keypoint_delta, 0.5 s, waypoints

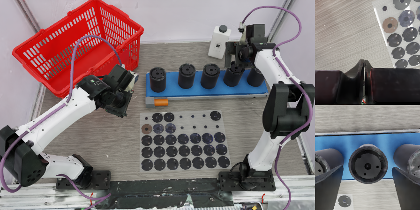R 319 795 645, 1 78 62, 100 0 -1, 85. L -146 776 415, 14 91 38, 93 1 -36, 0. Camera 945, -2 87 50, 100 2 0

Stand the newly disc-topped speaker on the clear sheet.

R500515506496495505505495505 L500500500500500500500500500
